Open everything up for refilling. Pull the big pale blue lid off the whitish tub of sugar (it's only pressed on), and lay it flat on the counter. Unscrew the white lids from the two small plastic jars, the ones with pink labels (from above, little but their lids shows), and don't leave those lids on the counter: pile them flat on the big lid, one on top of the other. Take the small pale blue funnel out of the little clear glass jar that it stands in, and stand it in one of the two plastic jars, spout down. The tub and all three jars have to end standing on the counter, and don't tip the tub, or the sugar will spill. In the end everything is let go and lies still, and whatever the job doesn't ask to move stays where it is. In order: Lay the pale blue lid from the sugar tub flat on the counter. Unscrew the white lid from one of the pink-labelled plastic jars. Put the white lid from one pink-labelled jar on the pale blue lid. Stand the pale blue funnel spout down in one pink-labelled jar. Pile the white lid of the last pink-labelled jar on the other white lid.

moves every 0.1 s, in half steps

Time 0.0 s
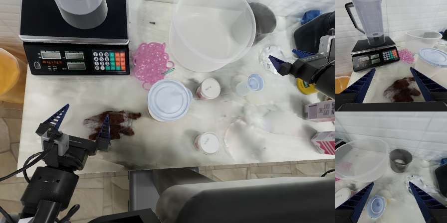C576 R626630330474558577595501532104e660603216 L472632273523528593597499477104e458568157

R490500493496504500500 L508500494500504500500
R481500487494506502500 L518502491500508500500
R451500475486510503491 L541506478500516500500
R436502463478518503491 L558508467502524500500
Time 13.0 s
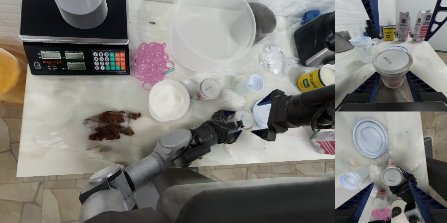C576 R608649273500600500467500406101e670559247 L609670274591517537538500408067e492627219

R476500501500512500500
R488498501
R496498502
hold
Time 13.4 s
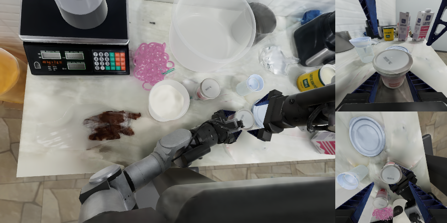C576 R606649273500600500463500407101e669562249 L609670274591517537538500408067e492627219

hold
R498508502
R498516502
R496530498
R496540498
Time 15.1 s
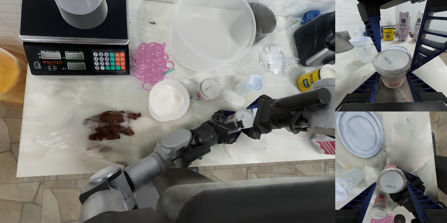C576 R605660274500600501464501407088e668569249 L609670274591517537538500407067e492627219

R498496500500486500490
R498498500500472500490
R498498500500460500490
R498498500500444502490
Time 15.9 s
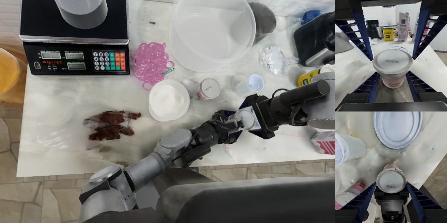C576 R605659273500600501537501407088e667569251 L609670274591517537538500407067e492627219

R498498500500428500490
R498498500498434500490
R498498500498440500490
R498498502500452500490
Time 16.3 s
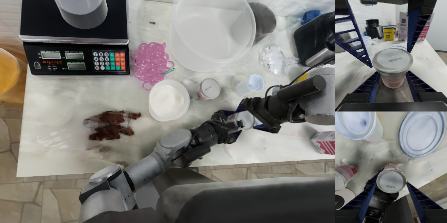C576 R605659273500600500580500441088e665569254 L609670274591517537538500408067e492627219

R500498500500464500490
R500494500500472500490
R500488500500478500490e500504500
R500480500500484500490e502498498
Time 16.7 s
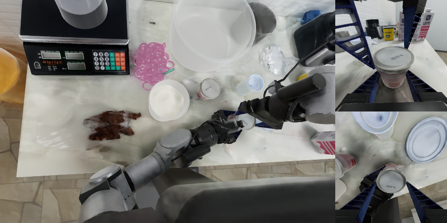C576 R605657273500600499591500458088e665568255 L609670274591517538538500408067e492627219

R498474500500492500490
R500474504
R500476506
R502486506
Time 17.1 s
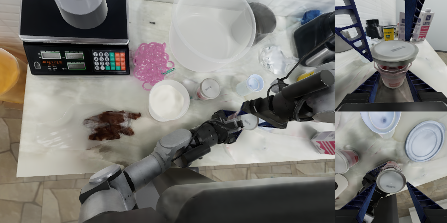C576 R605653273500600499592500460088e665566255 L609670274591517537538500408067e492627219

R502494504
R502498502
R500498504
R500498504
R500498504
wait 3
R510500503 L500500500500500500528
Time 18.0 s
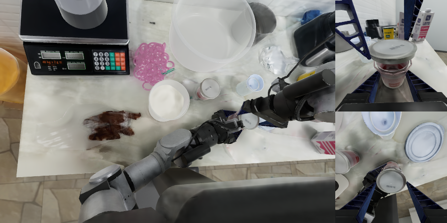C576 R605652273500600500592500460088e666565255 L609670274591517537538500408069e492627219

R520500505 L500500500500500500528
R542500508 L500500500500500500523
R557500513 L500500500500500500505
R583500520 L488500495
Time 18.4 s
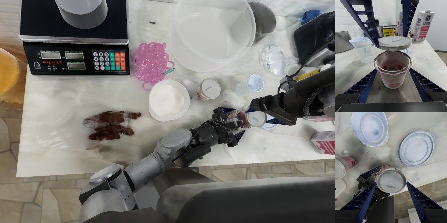C576 R615652276500600500592500461088e669560249 L608670274591517537538500407094e491627219

R601498523 L478500491
R605500523 L453498480
R597504523 L435494471
R577526518 L408496461
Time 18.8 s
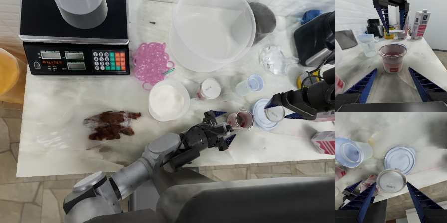C576 R635653281500600500592500461088e673552241 L597671270591518537538500407094e481625214

R563546513 L394492455
R544566502 L392494454
R532578500 L402492457
R516570495 L420494466
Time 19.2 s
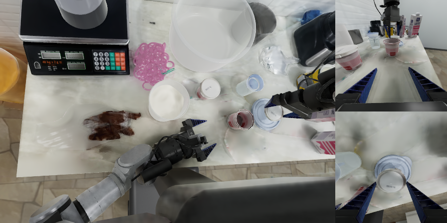C576 R643666283500600500592500460088e673558241 L575670261591517537538500407094e466619203

R508556494e498544500 L435496473
R502538496e498534498 L459494484
R500526496 L475496489
R502518498 L490494495
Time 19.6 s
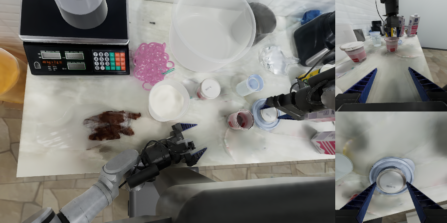C576 R643673283500600500592500460088e672564242 L567670257591517537538500407094e461615199

R500518496 L498496498
R500512494 L502496500
R500506494
R502502496
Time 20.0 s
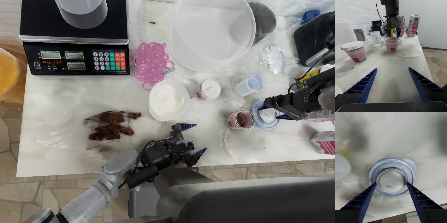C576 R643674283500600500592500460088e672565242 L567670257591517537538500407094e461615199

R502502496
R500502496
R500502496
R500502496
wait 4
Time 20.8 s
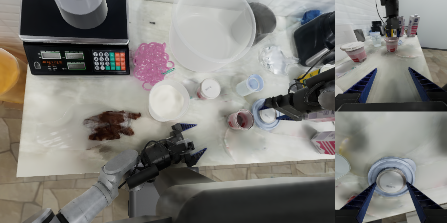C576 R643674283500600500592500460088e672565242 L567670257591517537538500407094e461615199

R500500500500500500514
R500500500500500500506
hold
hold
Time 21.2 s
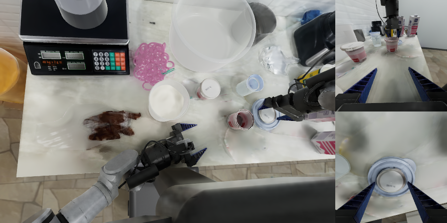C576 R643674283500600500592500460094e672565242 L567670257591517537538500407094e461615199

hold
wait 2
R500490500
R500478500
R496448508502504500500
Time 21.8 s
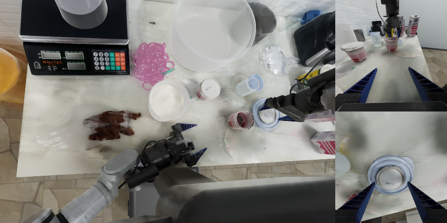C576 R643671282500600499591500459094e672563242 L567670257591517537538500407094e461615199

R489424515
R474404533502510500500
R462392542502516500500
R445408563504516500500
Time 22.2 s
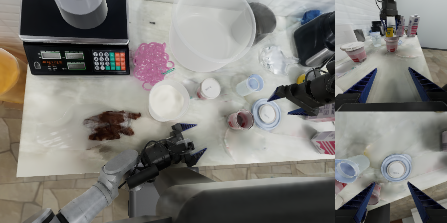C576 R639654286500600499588500452094e673555242 L567670257591517537538500407094e461615199

R436432573502518500500
R424464580502516502500
R424486584504516500500
R434494567502514500500
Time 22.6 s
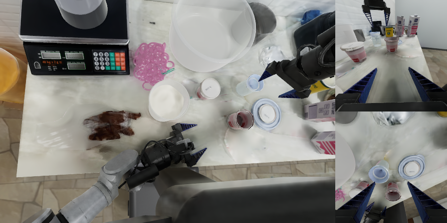C576 R622646303500600500580500440094e664563257 L567670257591517537538500407094e461615199

R449496553500510500500e457536550
R468498536500506500500e470526531
R477496525502504502500
R491496514
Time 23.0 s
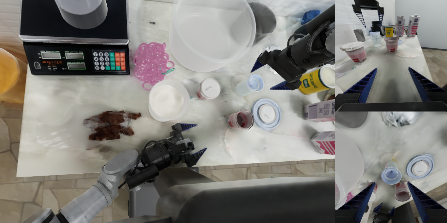C576 R616646309500600500577500437094e659568263 L567670257591517537538500407094e461615199

R496496506
R500496502
R500496502
R500496502
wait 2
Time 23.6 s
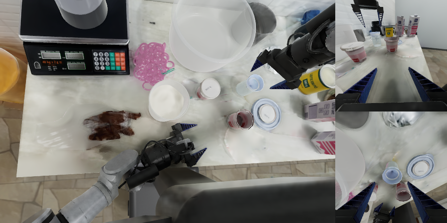C576 R616646310500600500577500436094e659568263 L567670257591517537538500407094e461615199

hold
R500500500500500500495
R500512498500500500495
R500524496
R498538494
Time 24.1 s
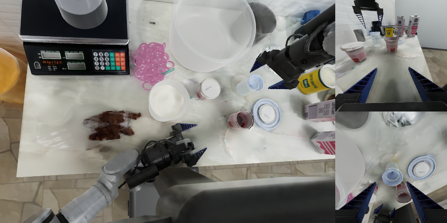C576 R616648310500600501577501436090e659569263 L567670257591517537538500407094e461615199

R498542494
R500536494498500500493
R502530494498500500493
R502518496498500500460
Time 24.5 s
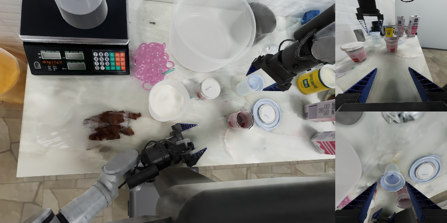C576 R616654310499600500577501436077e658572263 L567670257591517537538500407094e461615199

R500508496498500500460
R500504498500500500460
R500504498500500500460
R500504496500500500460
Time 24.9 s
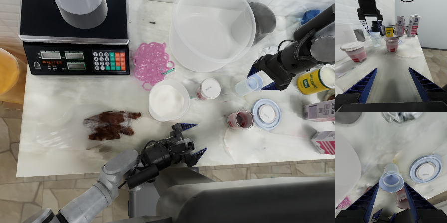C576 R616655309499600500577501436070e658572263 L567670257591517537538500407094e461615199

R500494496
R500484498
R500460500
R500440504
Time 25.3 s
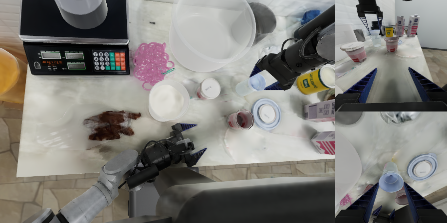C576 R616651308500600499577500436070e658570263 L567670257591517537538500407094e461615199

R500438506
R498444504
R498460504
R498474504
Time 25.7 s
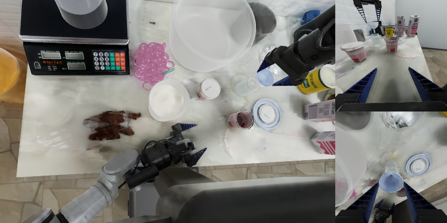C576 R616640309500600500577500436070e659565263 L567670257591517537538500407094e461615199

R500488502
R500496502
hold
hold
R496498492500506500490
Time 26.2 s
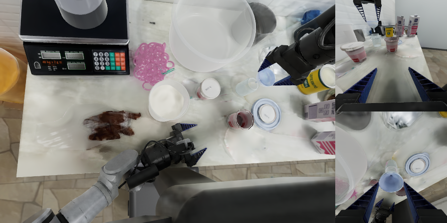C576 R616639309500600500577500436070e659565263 L567670257591517537538500407094e461615199

R493498484500512500490
R486498461500524500490
R481498443500536500490
R474500421500548500490
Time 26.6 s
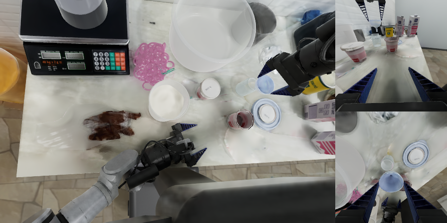C576 R614638302500600500563500422070e662563260 L567670257591517537538500407094e461615199

R469500404500558500490
R469498402500554500490
R471498408500552500490
R476502425500542502490
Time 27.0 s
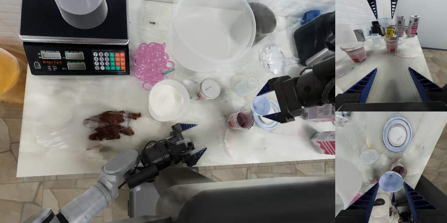C576 R607638281500600500519500402070e668560252 L567670257591517537538500407094e461615199

R481508439500532502490
R488534461500522500490
R493560476500510500490
R495572482
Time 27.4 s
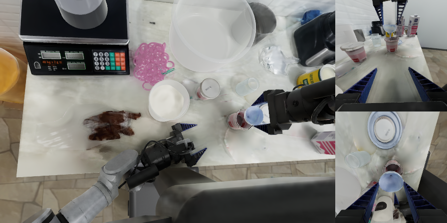C576 R605647275500600501505501400070e669563250 L567670257591517537538500407094e461615199

R499572488
R500556492
R500540494e496534494
R498526498e496528494
